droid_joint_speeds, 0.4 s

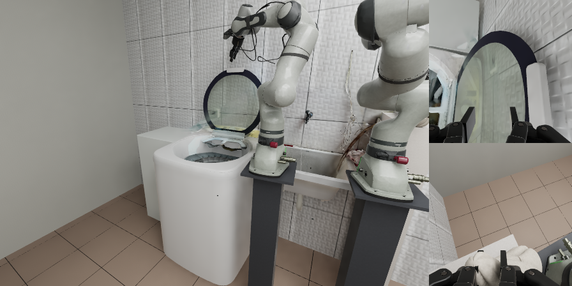R joints -21 -58 12 -154 -21 89 104, 192 -369 475, -27 -47 -84, -87 49 1, 22. L joints 122 -27 -70 -99 -33 126 -35, 545 621 653, 45 42 -78, 89 -11 45, 44. Camera -951 78 513, 86 40 -31, 42 -91 -1

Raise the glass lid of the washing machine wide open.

[-0.05, 0.40, 0.09, 0.02, -0.01, 0.27, 0.17, 1.00, 0.00, 0.00, 0.00, 0.00, 0.00, 0.00, 0.00, 0.50]
